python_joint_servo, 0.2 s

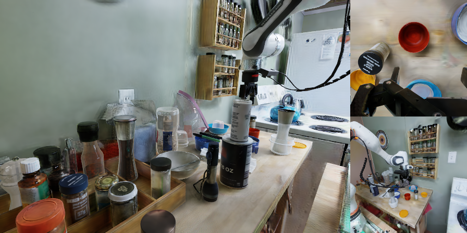R joints 6 1 -26 -132 -1 133 -19, 477 -175 174, -2 -2 -100, 1 100 -2, 87. Camera 110 721 313, 68 -70 -22, -72 -70 2
arm.servo_j([0.108, 0.011, -0.450, -2.312, -0.010, 2.328, -0.334])
arm.gripper.move(0.087)

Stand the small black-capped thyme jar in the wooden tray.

arm.servo_j([0.062, 0.094, -0.476, -2.258, 0.081, 2.354, -0.476])
arm.gripper.move(0.088)
